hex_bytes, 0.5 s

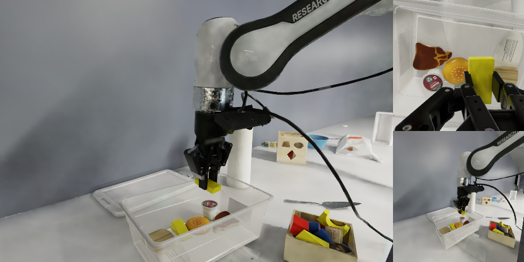R 30 217 504, -4 100 5, -72 1 -69, 28. Camera 381, 0 19 98, 100 -2 0

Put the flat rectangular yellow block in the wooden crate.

A595307857C46EC5B7FFE
